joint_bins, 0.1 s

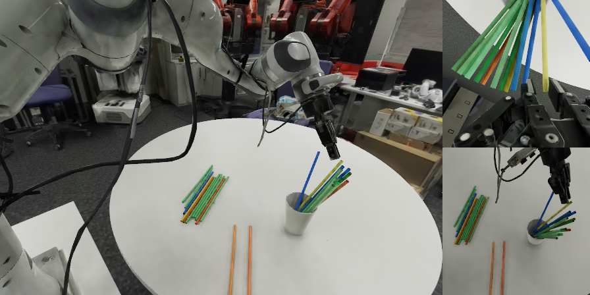R joints 17 51 -42 -72 -8 114 65, 697 -273 250, -16 -62 -77, 93 17 -33, 24. Camera 132 -418 545, 61 62 -49, 72 -69 2

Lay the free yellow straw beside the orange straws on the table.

129 128 128 127 128 128 128 69
